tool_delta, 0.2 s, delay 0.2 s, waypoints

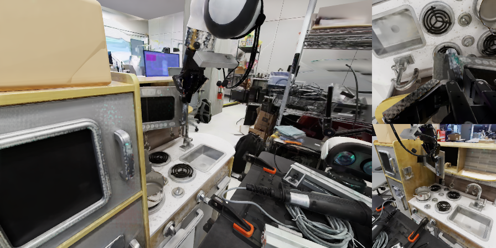R 7 111 534, -15 95 26, -82 2 -57, 17. Camera 544, 2 36 93, 100 -5 0

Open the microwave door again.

R579543474507499529483
